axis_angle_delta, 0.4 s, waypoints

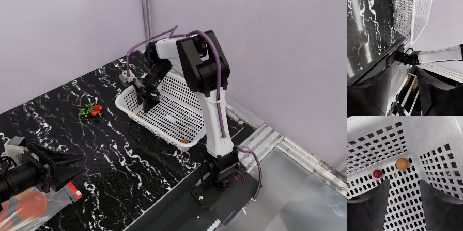R 392 -286 63, 12 70 -70, 99 -16 0, 46. L 238 13 188, 20 -88 -43, 11 -42 90, 40. Camera -126 2 698, 48 -42 -77, -66 -75 0

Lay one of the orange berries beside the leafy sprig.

right position: 0.6 2.6 -2.6; rotation: -0.17 -0.80 0.58 2.2; gripper: 4.6
left position: 0.0 0.0 0.0; rotation: 0.96 0.10 0.27 0.1; gripper: 4.0
